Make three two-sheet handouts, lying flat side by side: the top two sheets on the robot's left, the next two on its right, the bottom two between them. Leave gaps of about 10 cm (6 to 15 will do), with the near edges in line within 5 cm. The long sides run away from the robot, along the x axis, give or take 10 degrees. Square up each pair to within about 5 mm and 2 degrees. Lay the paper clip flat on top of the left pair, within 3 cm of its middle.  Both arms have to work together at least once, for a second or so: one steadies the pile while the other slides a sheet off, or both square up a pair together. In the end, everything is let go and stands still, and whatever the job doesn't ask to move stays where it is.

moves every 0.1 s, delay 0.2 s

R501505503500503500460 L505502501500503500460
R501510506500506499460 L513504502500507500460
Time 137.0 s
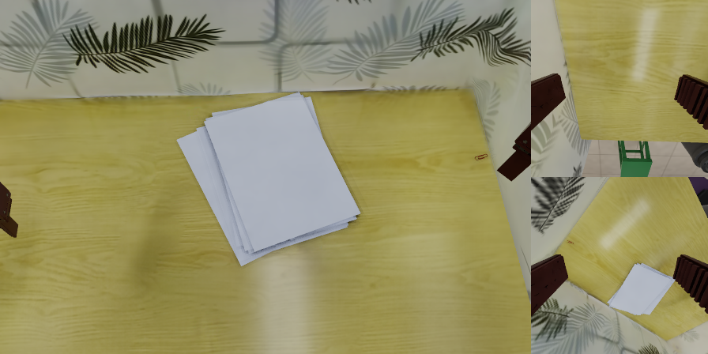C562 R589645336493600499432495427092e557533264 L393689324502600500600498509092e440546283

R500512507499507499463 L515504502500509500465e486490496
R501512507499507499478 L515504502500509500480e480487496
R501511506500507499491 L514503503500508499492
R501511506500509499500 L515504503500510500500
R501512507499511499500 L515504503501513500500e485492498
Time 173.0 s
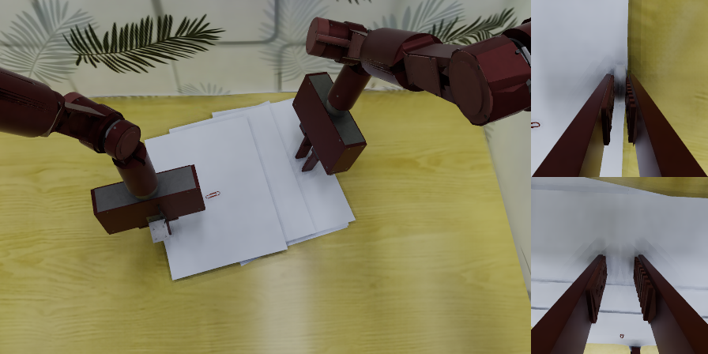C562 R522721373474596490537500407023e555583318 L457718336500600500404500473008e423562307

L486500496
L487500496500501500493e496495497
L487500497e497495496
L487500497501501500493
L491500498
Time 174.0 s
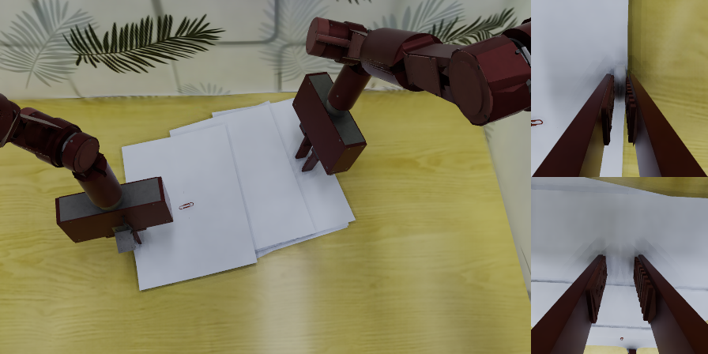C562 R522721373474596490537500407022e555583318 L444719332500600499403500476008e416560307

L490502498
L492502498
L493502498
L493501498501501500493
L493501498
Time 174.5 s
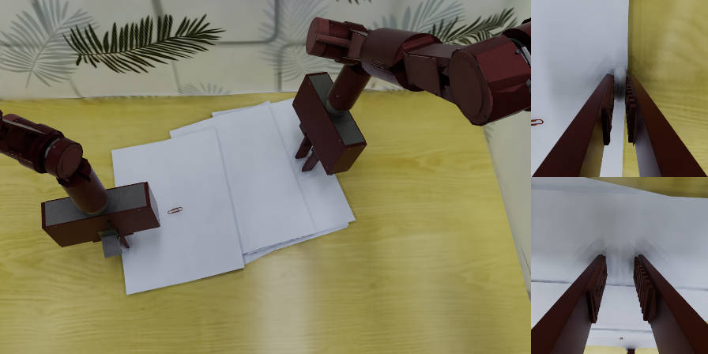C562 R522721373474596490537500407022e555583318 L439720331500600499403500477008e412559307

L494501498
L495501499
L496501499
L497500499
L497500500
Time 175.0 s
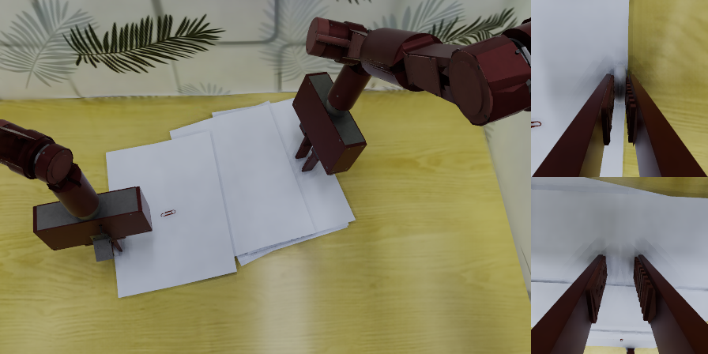C562 R522721373474596490537500407022e555583318 L436721329500600500402500478008e411559307

L497501500e504499498
L497501499e504498498
L497500499500500500493
L497500500
L498500500
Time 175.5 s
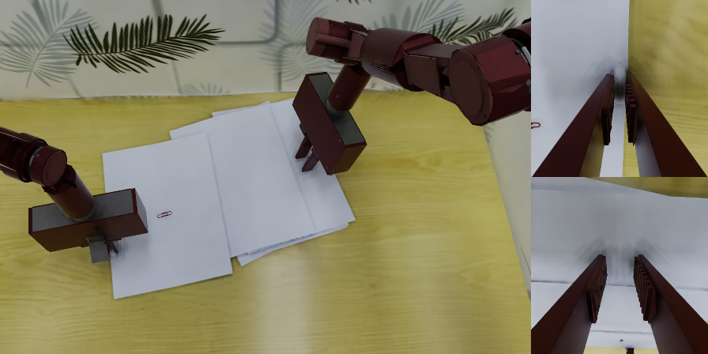C562 R522721373474596490537500407022e555583318 L435721329500600500402500478008e411559307

L498500499
L498501499
L498501499
L498500500
L497500500
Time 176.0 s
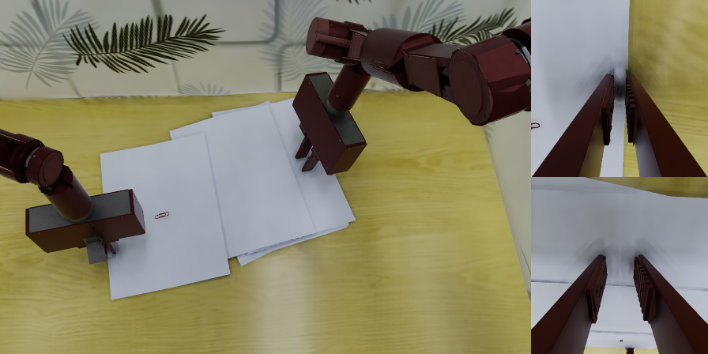C562 R522721373474596490537500407022e555583318 L434721329500600500402500478008e410559307

L497501499
L498501499
L498500500
L498500500500501500493
hold
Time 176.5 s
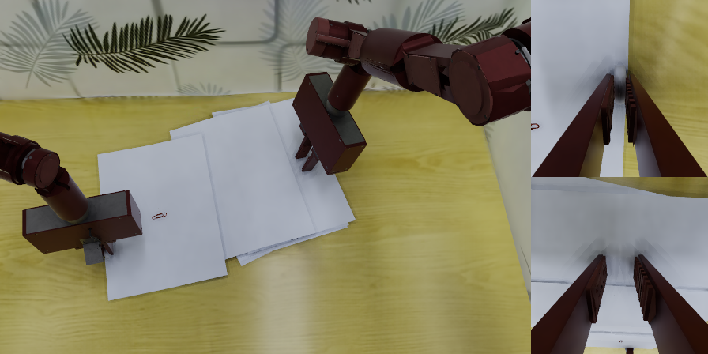C562 R522721373474596490537500407022e555583318 L432721328500600500402500478008e409559307

Le505498498
Le505498498
hold
hold
hold
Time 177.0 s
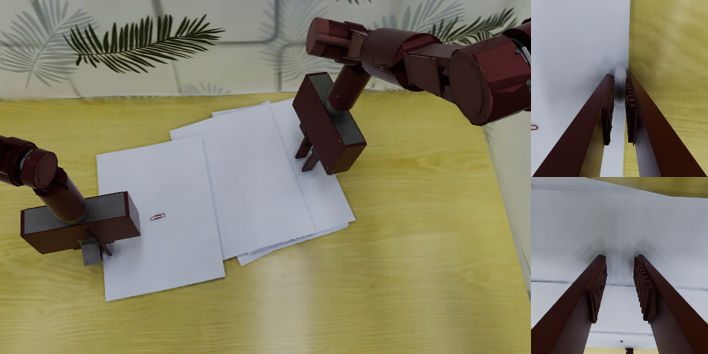C562 R522721373474596490537500407022e555583318 L432722328500600499402499479008e410559307

hold
hold
hold
hold
L505498501
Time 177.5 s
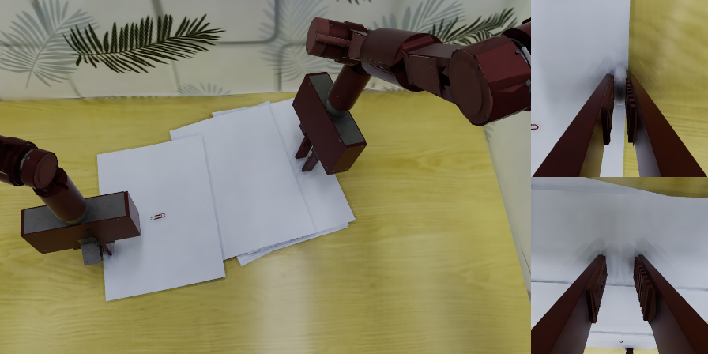C562 R522721373474596490537500407022e555583318 L432722328500600499402500479008e410559307

L511497503
L513496504500499500494
L513496504
L513496504500499500494
L513496504
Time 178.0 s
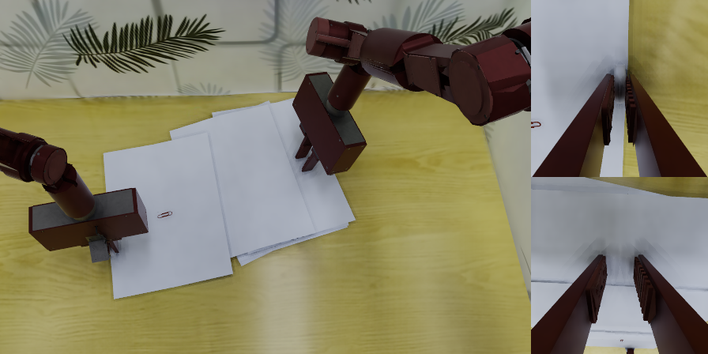C562 R522721373474596490537500407022e555583318 L436720330500600499402500479008e413559306

L513496505500499500494
L513496505
L509498503
L509499503500499500494
L512499504
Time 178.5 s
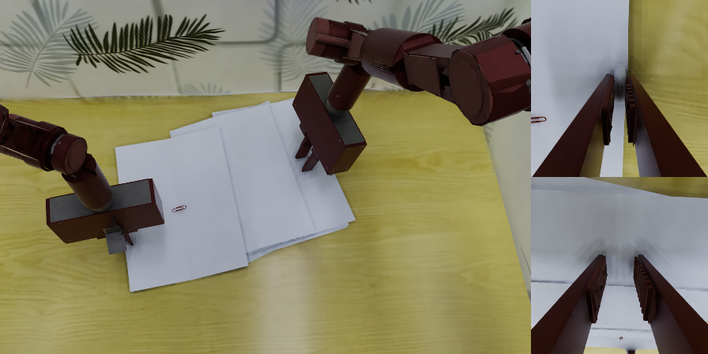C562 R522721373474596490537500407022e555583318 L442718332500600500403500478008e418558305

L513499504500498500494
L513500504
L513500504
L514500504500499500494e515501497
L514499504e515501497
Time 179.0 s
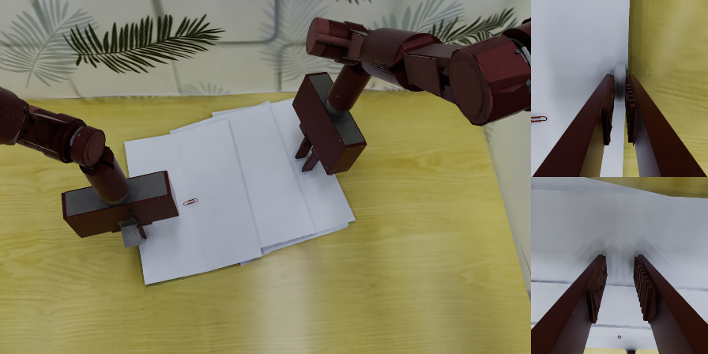C562 R522721373474596490537500407022e555583318 L449718335500600500403500475008e422559305

L513499504
L512500504500499500494
L513500504
L514500504500498500494
L514500504
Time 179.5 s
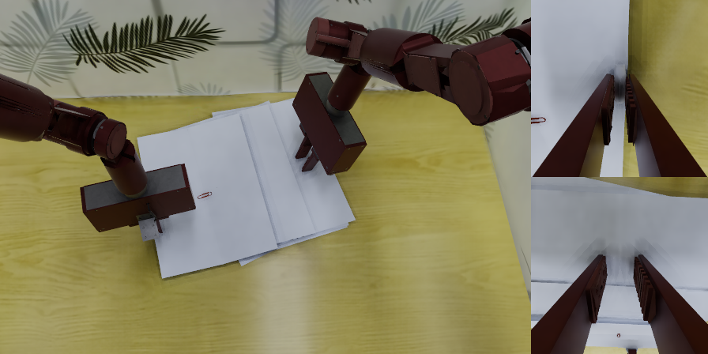C562 R522721373474596490537500407022e555583318 L456717338500600500404500473008e428560305

L513501503
L511501503
L510500503500499500494
L509500503
L509500503
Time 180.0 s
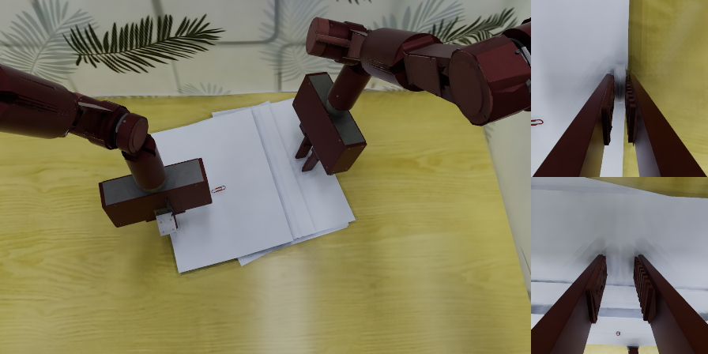C562 R522721373474596490537500407022e555583318 L462717340500600500404500471008e433562304

L508500502
L505500501
L504500501500499500494
L505500502
L506500502e498503503
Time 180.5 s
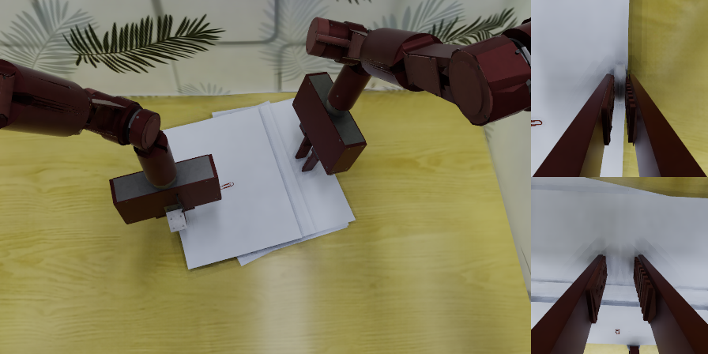C562 R522721373474596490537500407022e555583318 L465717341500600500404500470008e435563305

L505501501e497503504
L504501501
L504500501
L504500501
L503500501500499500494
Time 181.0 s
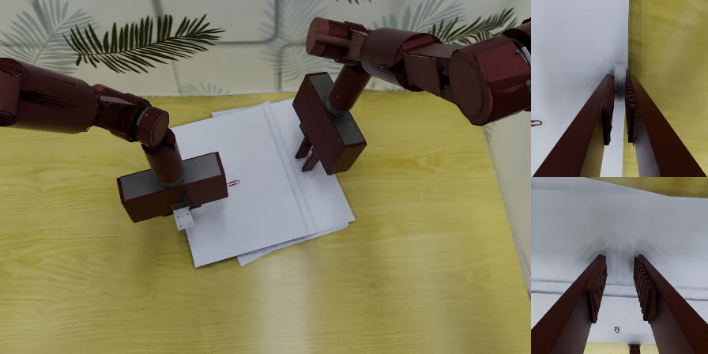C562 R522721373474596490537500407022e555583318 L468717342500600500405500470008e435564305

L503500501
L502500500
L502500500
L502500500
L502500501
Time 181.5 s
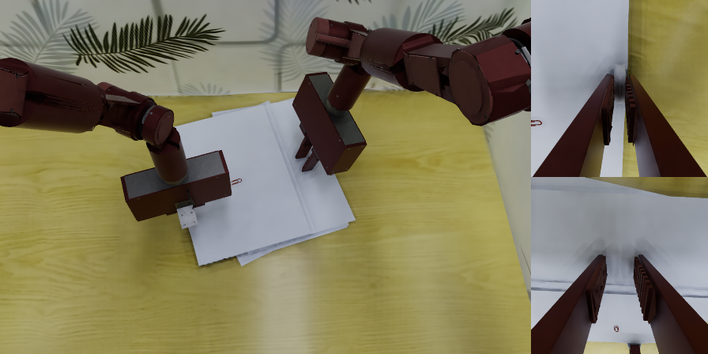C562 R522721373474596490537500407022e555583318 L469717343500600500405500470008e436564305

L502501501e497502503
L503500500e496502504
L502500500
L502500501
L502500501
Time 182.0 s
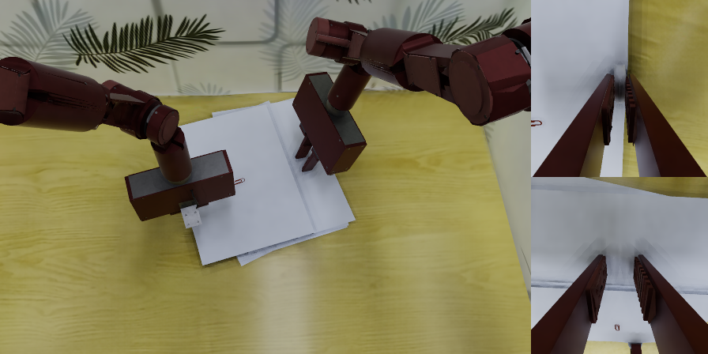C562 R522721373474596490537500407022e555583318 L471717343500600500405500469008e436565306

L502500500
L502501500
hold
hold
hold
